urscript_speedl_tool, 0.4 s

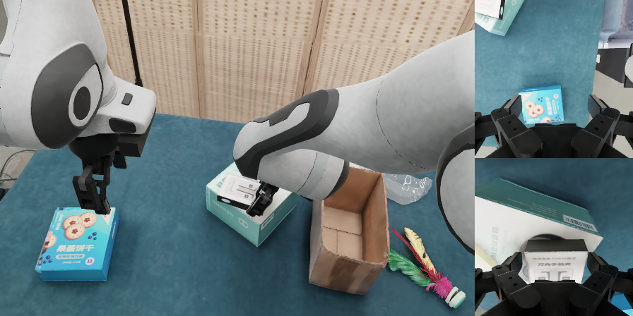R 67 696 538, -32 94 12, -35 0 -94, 85. L -186 487 393, 0 100 3, -9 3 -100, 85. Camera 803, 2 73 69, 100 -3 0

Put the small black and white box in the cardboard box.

speedl(in_tool([0.000, 0.000, 0.000, 0.01, 0.00, 0.00]), a=5) # right
rq_move(120) # right
speedl(in_tool([0.000, 0.000, 0.000, 0.00, 0.00, 0.00]), a=5) # left
rq_move(0) # left
